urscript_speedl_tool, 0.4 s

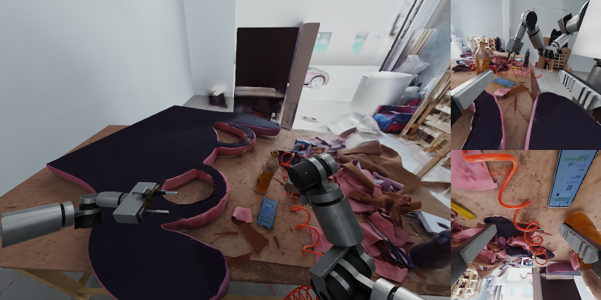R 318 543 417, 16 92 34, -90 0 43, 78. L -195 460 330, 100 0 -7, -7 -10 -99, 78. Base. Camera 716, 0 58 82, 100 0 0

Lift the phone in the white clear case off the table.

speedl(in_tool([0.000, 0.000, 0.000, 0.00, 0.00, 0.00]), a=5) # right
rq_move(1) # right
speedl(in_tool([0.000, 0.000, 0.000, 0.00, 0.00, 0.00]), a=5) # left
rq_move(1) # left
set_base([0.040, 0.017, 0.001])
